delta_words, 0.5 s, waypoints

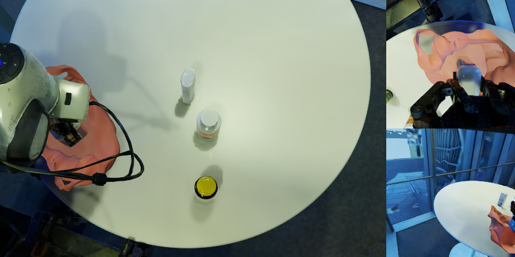R -262 896 250, 0 100 2, -66 -1 75, 42. Camera 1025, 0 96 27, 100 0 0

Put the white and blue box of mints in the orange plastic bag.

R right 7 down 53 near 2 tipnear 1 ccw 1 close 40
